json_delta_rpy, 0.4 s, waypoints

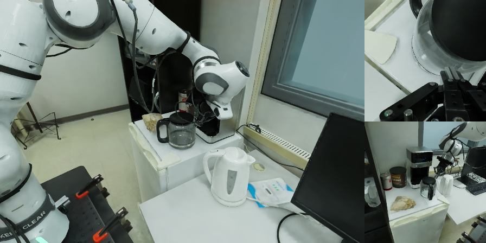R 638 -7 150, -5 53 -85, 87 44 23, 0. Camera 110 -490 576, 59 64 -50, 74 -68 0

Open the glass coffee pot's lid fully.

{"arm": {"position": {"x": -1.8, "y": 17.3, "z": 0.5}, "rotation": {"roll": -0.2, "pitch": 0.1, "yaw": 0.0}}}
